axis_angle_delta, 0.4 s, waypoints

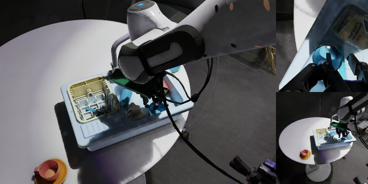R 585 -15 92, -14 0 -99, 99 7 -14, 33. Camera 262 414 772, 43 -49 -76, -75 -66 0

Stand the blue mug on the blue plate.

position: 0.4 -0.2 -1.1; rotation: -0.40 -0.89 0.21 1.0; gripper: 3.3
